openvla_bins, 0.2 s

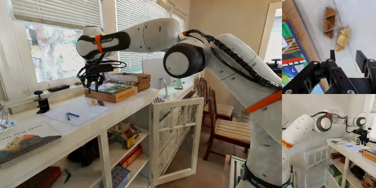R -286 -19 813, -14 88 45, -75 20 -63, 41. Camera 294, -2 -96 -29

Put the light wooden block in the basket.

127 130 129 128 127 127 123
